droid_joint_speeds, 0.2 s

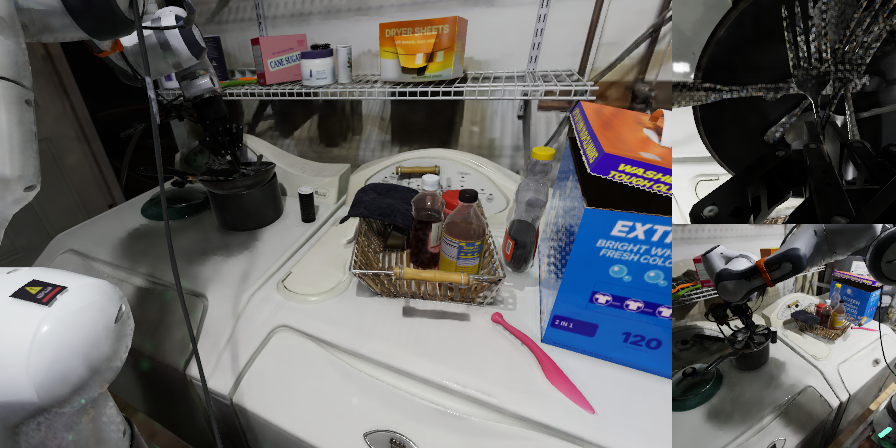R joints 23 25 11 -88 -19 101 130, 574 276 159, -3 -29 -96, 100 -1 -3, 9. Camera -17 -358 452, 74 44 -51, 47 -88 -7

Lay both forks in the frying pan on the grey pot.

[-0.01, 0.02, 0.00, -0.11, -0.01, 0.14, 0.04, 1.00]
